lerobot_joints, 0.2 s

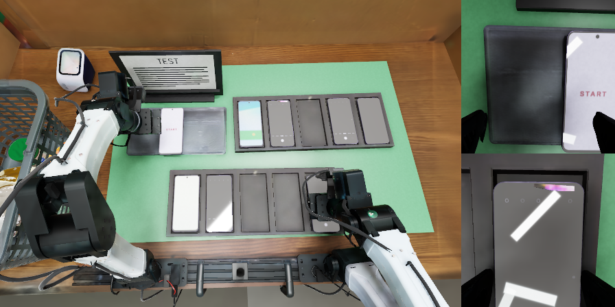R joints 6 52 23 -47 2 5, 173 -238 42, 30 -1 -95, 0 -100 1, 75. L joints 6 105 74 -40 2 4, 410 283 84, 33 0 -94, -1 -100 0, 94. Camera 66 32 791, 33 -1 -94, -3 -100 0
{"right_j1.pos": 5.7, "right_j2.pos": 51.7, "right_j3.pos": 23.4, "right_j4.pos": -46.7, "right_j5.pos": 1.6, "right_j6.pos": 4.8, "right_grip.pos": 79, "left_j1.pos": 6.4, "left_j2.pos": 105.1, "left_j3.pos": 74.0, "left_j4.pos": -40.0, "left_j5.pos": 1.9, "left_j6.pos": 4.2, "left_grip.pos": 99}

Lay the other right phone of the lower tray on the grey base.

{"right_j1.pos": 4.7, "right_j2.pos": 50.0, "right_j3.pos": 27.1, "right_j4.pos": -49.8, "right_j5.pos": 1.0, "right_j6.pos": 3.3, "right_grip.pos": 67, "left_j1.pos": 6.4, "left_j2.pos": 105.1, "left_j3.pos": 74.1, "left_j4.pos": -40.0, "left_j5.pos": 1.9, "left_j6.pos": 4.2, "left_grip.pos": 100}
